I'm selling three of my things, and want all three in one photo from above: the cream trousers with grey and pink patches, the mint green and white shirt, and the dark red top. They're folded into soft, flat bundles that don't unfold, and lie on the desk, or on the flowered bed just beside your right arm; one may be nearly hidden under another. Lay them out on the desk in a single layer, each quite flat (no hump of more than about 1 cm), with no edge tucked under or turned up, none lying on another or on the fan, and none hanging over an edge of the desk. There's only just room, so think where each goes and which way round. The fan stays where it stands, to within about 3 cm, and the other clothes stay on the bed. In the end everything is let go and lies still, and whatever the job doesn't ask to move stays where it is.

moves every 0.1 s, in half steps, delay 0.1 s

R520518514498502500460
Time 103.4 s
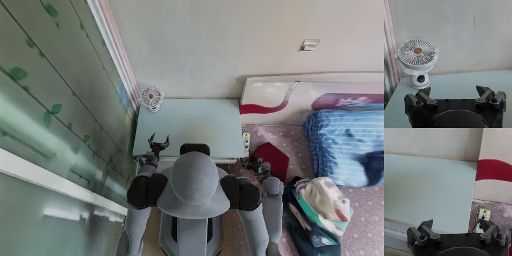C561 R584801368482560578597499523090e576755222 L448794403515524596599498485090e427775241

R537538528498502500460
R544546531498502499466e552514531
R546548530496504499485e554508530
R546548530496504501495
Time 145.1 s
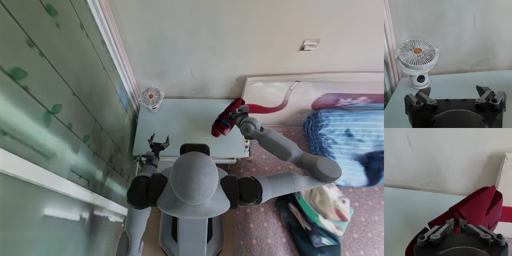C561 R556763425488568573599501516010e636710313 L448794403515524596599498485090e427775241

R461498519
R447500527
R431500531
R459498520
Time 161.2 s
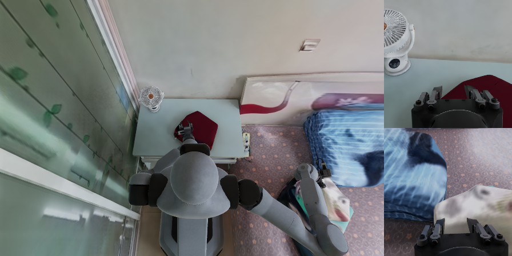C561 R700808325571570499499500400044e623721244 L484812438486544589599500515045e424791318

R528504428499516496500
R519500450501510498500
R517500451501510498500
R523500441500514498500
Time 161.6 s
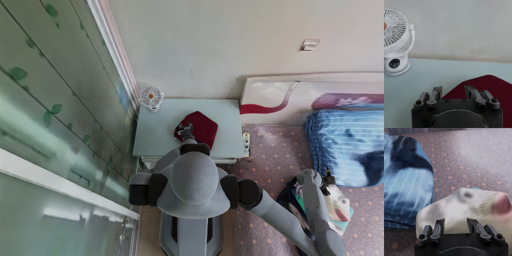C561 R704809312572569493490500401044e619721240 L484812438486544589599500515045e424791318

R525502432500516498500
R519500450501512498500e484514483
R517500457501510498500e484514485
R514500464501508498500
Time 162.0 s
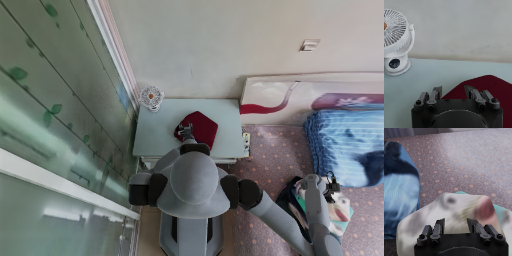C561 R708809302572568487482500402044e617722237 L484812438486544589599500515045e424791318

R513502466500508498500
R512500473500508498500
R509500477500506498500
R508500480
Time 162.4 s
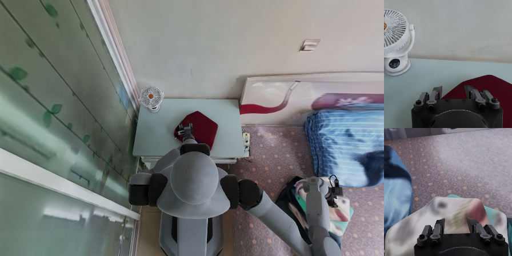C561 R710810296572568483477500403044e616723235 L484812438486544589599500515045e424791318

R507500484502504500500
R505498486
R506498488500504500500
R506498488
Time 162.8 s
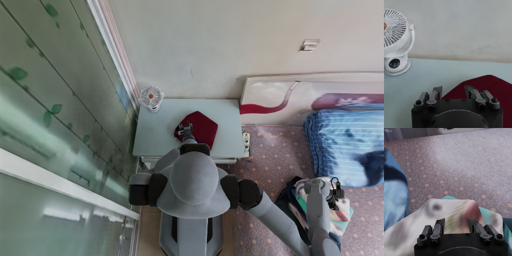C561 R711810293571568482475500403044e615723234 L484812438486544589599500515045e424791318

R506498488500504500500
R504498493
R503498495
hold
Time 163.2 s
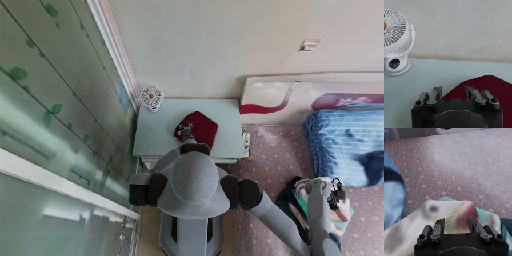C561 R712810291571568480473500404044e615723235 L484812438486544589599500515045e424791318

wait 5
R523518493 L501516498
R546534485502504500500 L501534498
R534526486 L501528498
R530522489 L499528496
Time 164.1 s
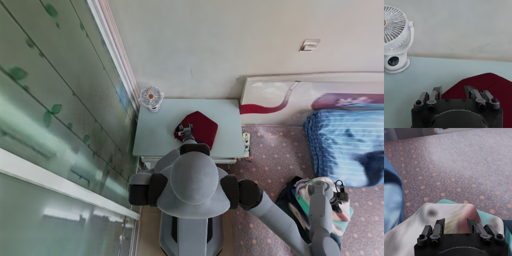C561 R718814289571568479471501404044e617725237 L484816438486544589599500516045e424791317

R535528492498502500500 L501526496
R536528485 L501530494
R525526492 L501530496
R513524493 L500530498
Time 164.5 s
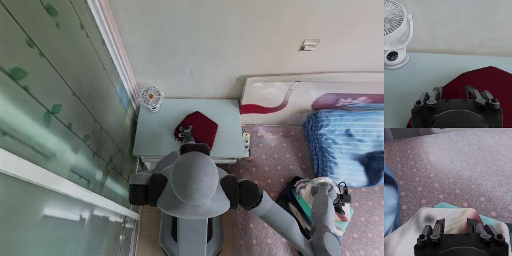C561 R724819287570568478470500405044e619727240 L485820438486544589599500516045e424791316

R508522498 L501528496
R506514501 L501520496
R504512501 L501510496498500500460
R504512501 L501508496498500500460
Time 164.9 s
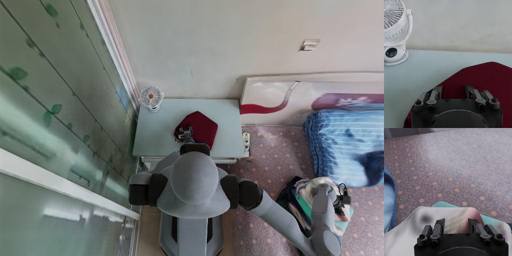C561 R725822286570568478470500405044e620728242 L484823438486543589599500516039e424791316

R504512501 L501508496498500500466
R502512501 L505508495498500500485e494496510
R502514501e499514504 L505508495498500500491e494496510
R502514501e499514502 L505506497498502500491
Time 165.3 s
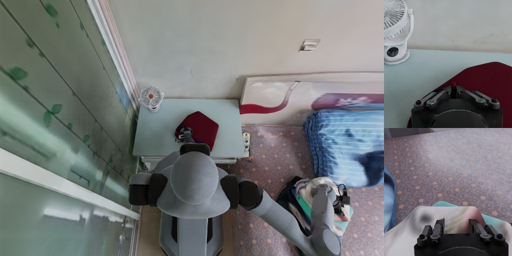C561 R726824286571567478470501405044e620729243 L484823438485544589599500517010e424791317

R498512500 L503504497500502500491
R496508501 L501504498
R496508501
R496508501
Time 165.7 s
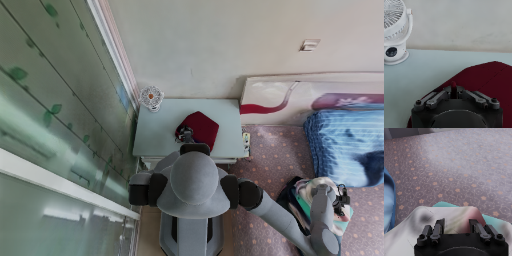C561 R726825286571567478469501405044e620731243 L484824438486544589599501516010e423791317

R496506501
R496506501
R496506501
R496506501
R496506501
R496506501
R496506501
R496506501
R496506501
R496504501500500500460 L478492495500494500491
R496504501500500500460 L454482488500488500491
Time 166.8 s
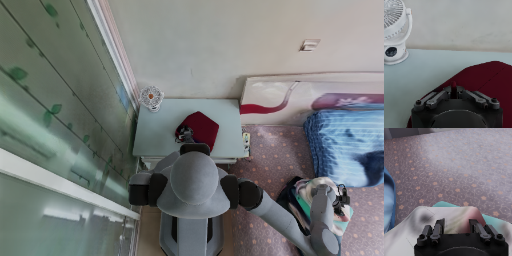C561 R727825286571567478469501405034e620731243 L484824437485544589599500516010e422790316

R496504499500500502467 L434484483500482500491
R495504495499500502485 L425488485502480500491
R495504495498500500490 L442492489502484500491
R497502497500500500490 L440492489502484500491e506510464
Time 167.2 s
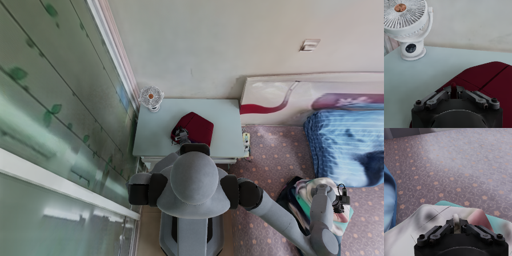C561 R726825287571567478470501405011e620731243 L471823433475545586596501528010e421791312

R497502497500500500490 L433490485502480500491e510512456
R497502497 L441494487502482500491
L444490489502484500491
L431490485502482501491
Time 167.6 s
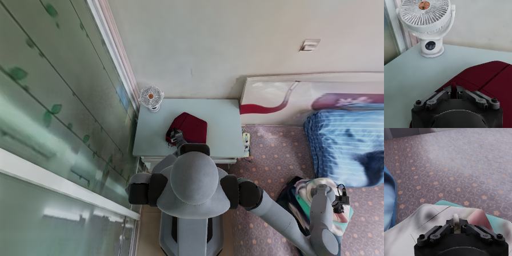C561 R726825287571567478470501405011e620731243 L462823430467545583593501537010e421792307

L440490487502484501491e511508467
L442490489502484501491e520510462
L443492487502482500491
L440490487502484500491
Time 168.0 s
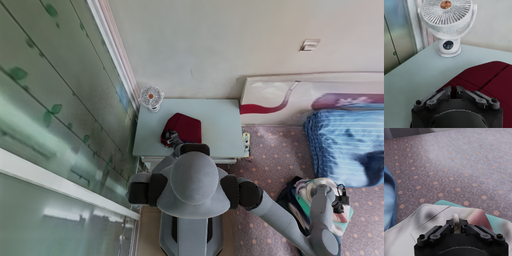C561 R726825287571567478470501405011e620731243 L451823427458545579588501547010e422793301

L462490495504490499491
L468490495502490501491e518506479
L468490495502490501491e524508478
L468492495502492500491
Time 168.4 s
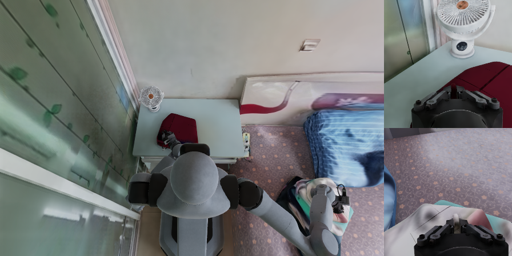C561 R726825287571567478470501405011e620731243 L443823424452545575584501554010e424793298

L470490497502492501491
L475490498502494501491
L477490499502494501491
L479490499502494501491e517504486
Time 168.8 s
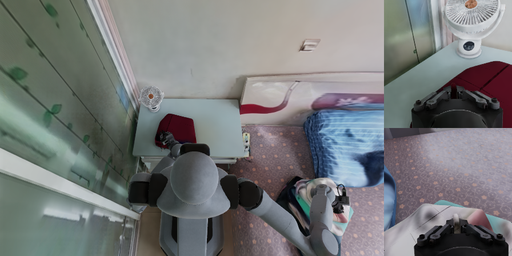C561 R726825287571567478470501405011e620731243 L440823423450546573583501556010e425794296

L479490499502494501491e519504485
L481492498
L482490500502496501491
L486490501
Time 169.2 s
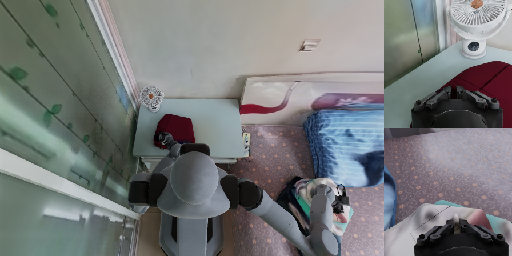C561 R726825287571567478470501405011e620731243 L437823423448546572582501558010e426794294

L490490502
L490490502
L490490502
L494494501
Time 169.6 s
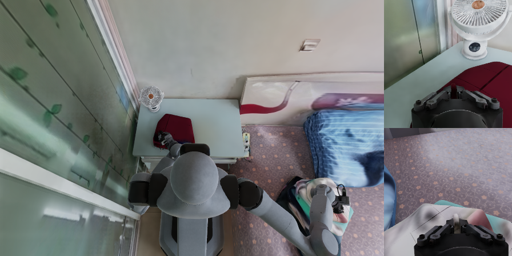C561 R726825287571567478470501405011e620731243 L436823423447545572581501559010e426794294

L496496501
hold
hold
hold
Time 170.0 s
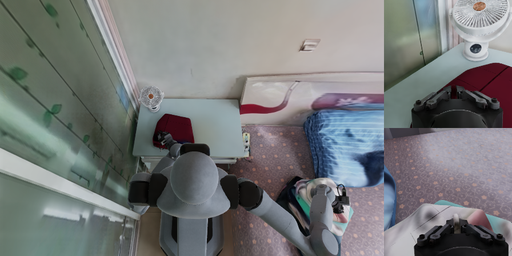C561 R726825287571567478470501405011e620731243 L436822423447544572581501559010e426794294

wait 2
R500500500500500500514 L471500492502494500491
R500500500500500500510 L443500483500488500491
R500500500500500500507 L451500485498490500491
L454500486500492500491e501500479
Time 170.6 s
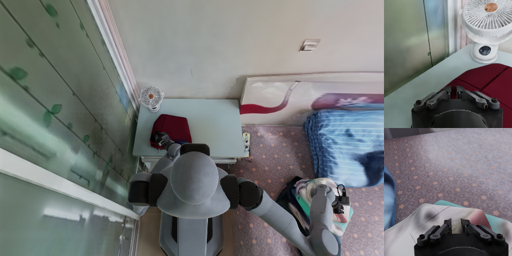C561 R726825286571567478470501405018e620731243 L429822421443544570578501563010e425794292

L443502483500490500491e502500473
L453504484500490500491
R500504502 L460502489500492500491
R500508502 L456502486500492500491
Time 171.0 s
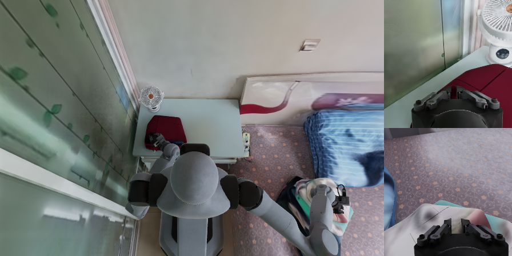C561 R726825286571567478470501405018e620731243 L419822418439544566573500568010e425794288

R500508502 L451502485500492500491
R500506500 L473502492e507500488
R498504500500500502482 L480502494498496499491e512502489
R498504500500500502482 L480502492500496498491
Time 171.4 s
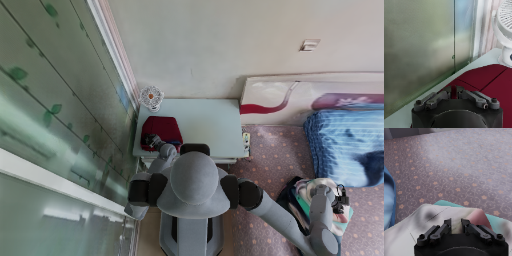C561 R726826287571567478470501405012e620731243 L412822416436544563570501571010e424793286

R498504499499500502490 L478500493500496500491
R498504499500500500491 L482502494
R498504499500500500491 L486502495500498500491
R498504499500502500491 L487504497
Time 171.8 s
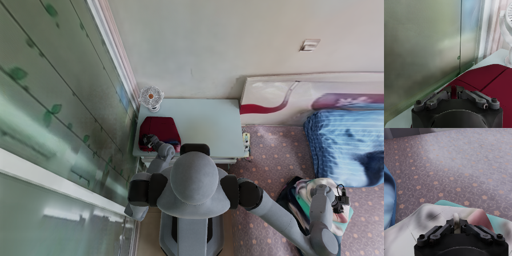C561 R726826287571567478470501405010e620731243 L408822414434544561568501573010e424793285

R498504499 L489504496500498498491
L487502497e509502496
L489502496500498500491e509502496
L493502497
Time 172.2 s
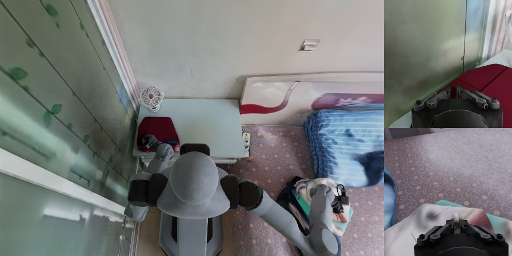C561 R726826287571567478469502405010e620732243 L406822414433544560567500574010e424793284

hold
hold
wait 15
R500488498 L500506500
R500472500 L500510500
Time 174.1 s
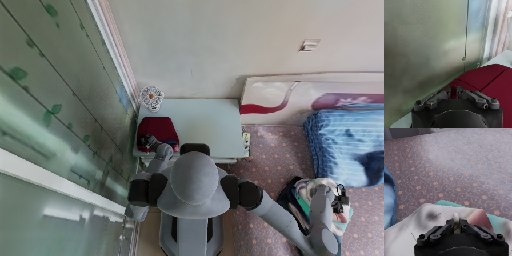C561 R726826287571567478469501405010e620731243 L405822414433544560567500574010e425793284

R499456506 L500508500498500500523
R501444514 L502502500500500500523
R501438522 L507454496500500500519
R500436525 L514412491500500500505
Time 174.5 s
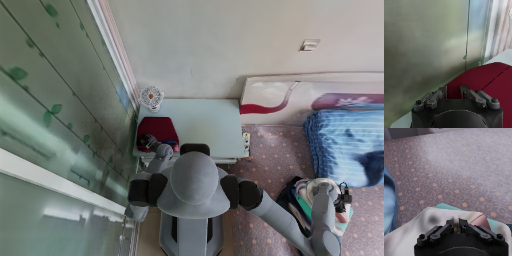C561 R725819287570568477469500405010e619728241 L405822413433544559567502575029e425793284

R499436529 L527402477504502499500
R497434531 L536418463503506497500e523500468
R498434535 L545436446501508498500e525496449
R498432537501498496491 L545442438501506498500
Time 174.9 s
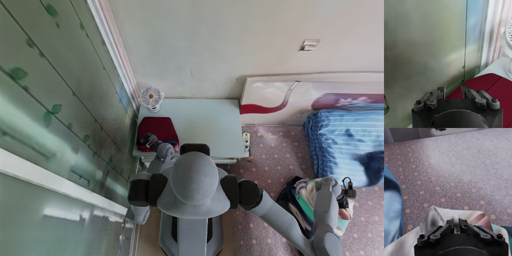C561 R723806292570568477469500405010e619725240 L411805405434544561569501573032e427793279

R497432540 L547444436502508500500
R497432542e506500507 L549444437502508500500
R498432544501498494492e507500511 L530468462
R498430546500498492492 L512488491e516498482
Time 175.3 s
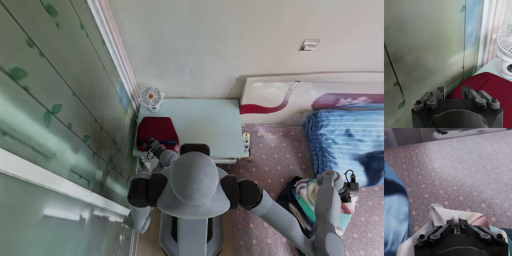C561 R721795298570567477469500405010e620724241 L419796394437544564572501570032e429791270

R496428546501500494491 L502496500e518500490
R496428544501500494491
R496428542501498494491
R495428540501498494492
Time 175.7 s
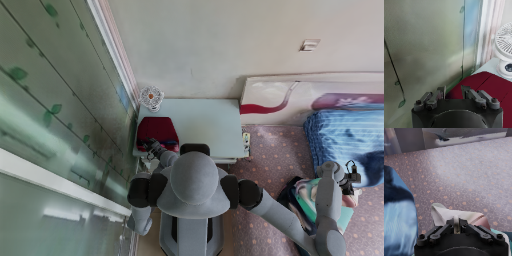C561 R720784305572565476469499405010e622723244 L419796394437544564572501570032e431791269

R497422538503498493491e511474512
R498420533503496495491e510468508
R497422530501496494492
R494430528501496494492
